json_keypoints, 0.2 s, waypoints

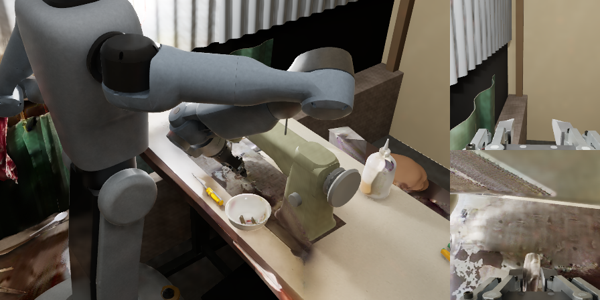R 322 -136 40, 57 6 -82, 12 -99 1, 18. L 514 286 133, 98 7 -21, 7 -100 0, 42. Camera -339 -950 909, 48 64 -60, 80 -59 0
{"right": {"points": [254.2, -143.4, 139.0, 319.9, -117.2, 40.1, 324.6, -155.4, 40.6]}, "left": {"points": [396.4, 277.8, 158.0, 515.7, 255.0, 133.2, 511.5, 316.6, 133.3]}}

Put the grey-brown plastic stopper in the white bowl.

{"right": {"points": [242.2, -167.8, 166.2, 295.9, -141.2, 61.5, 302.6, -164.7, 61.9]}, "left": {"points": [396.5, 277.7, 158.0, 515.8, 254.9, 133.3, 511.5, 316.8, 133.5]}}
